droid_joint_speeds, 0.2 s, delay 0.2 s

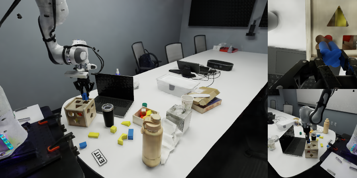R joints 0 23 23 -139 -24 153 3, 410 205 184, -8 -5 -100, -63 77 2, 35. Camera 118 -656 629, 58 69 -44, 76 -64 -2

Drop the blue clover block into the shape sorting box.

[-0.04, 0.01, 0.03, 0.00, 0.02, 0.00, -0.03, 1.00]
